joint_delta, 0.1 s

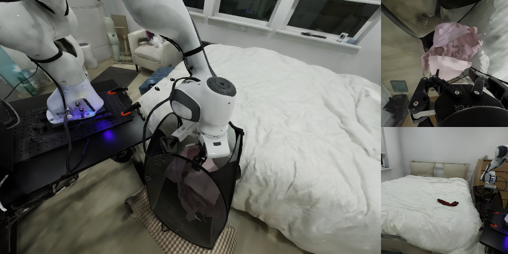R joints -50 40 -12 -111 16 153 2, 287 -555 143, 1 -5 -100, 97 24 0, 87. Camera 46 -698 637, 47 48 -74, 78 -62 9

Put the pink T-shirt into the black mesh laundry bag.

R542379459445457431541501
